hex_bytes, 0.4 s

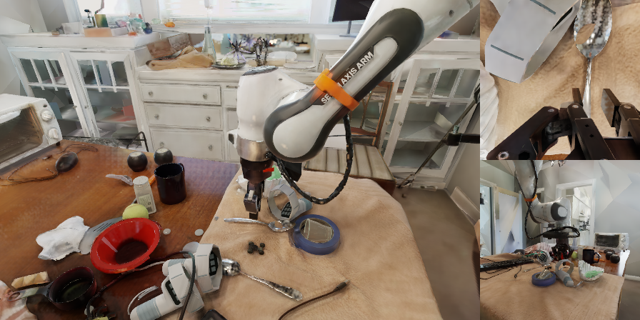R 33 452 511, 0 100 0, -27 0 -96, 28. Camera 507, -1 51 86, 100 1 0

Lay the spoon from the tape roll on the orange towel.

7FC8017FF801801800ADC
